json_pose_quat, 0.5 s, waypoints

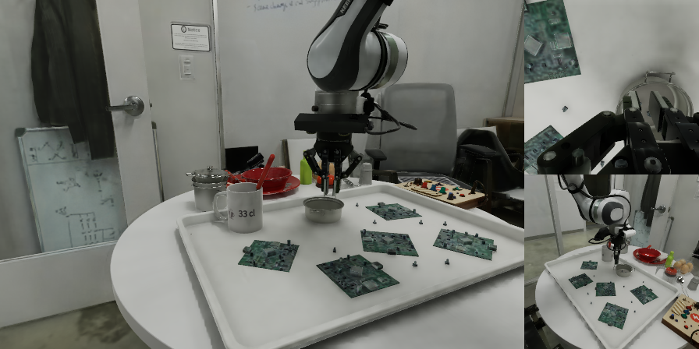R 632 38 96, 2 0 -100, 80 59 2, 13. Camera 129 497 305, 84 -47 -25, -49 -87 -2
{"arm": {"position": [0.632, 0.038, 0.096], "rotation": [0.010, 0.451, 0.893, 0.003], "gripper": 0.013}}

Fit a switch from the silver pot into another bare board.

{"arm": {"position": [0.694, 0.002, 0.082], "rotation": [-0.003, 0.349, 0.937, -0.001]}}
